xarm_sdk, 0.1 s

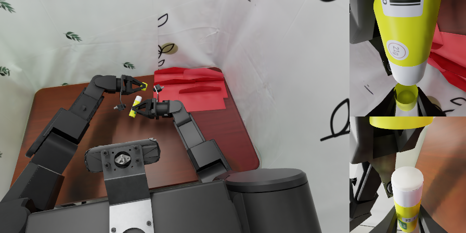R 481 24 131, 22 97 -8, 30 -15 -94, 24. L 565 -16 169, 1 -95 -30, 51 26 -82, 24. Camera -17 -46 818, 53 -10 -84, -18 -98 0
right.set_servo_cartesian([481.2, 24.3, 130.9, -94.8, -19.0, -11.2])
right.set_gripper_position(201)
left.set_servo_cartesian([564.8, -15.7, 169.0, -110.0, 29.4, 170.6])
left.set_gripper_position(200)

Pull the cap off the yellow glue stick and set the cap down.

right.set_servo_cartesian([483.2, 23.9, 132.1, -94.9, -19.1, -11.2])
right.set_gripper_position(0)
left.set_servo_cartesian([566.3, -13.9, 167.6, -109.5, 28.9, 171.3])
left.set_gripper_position(0)
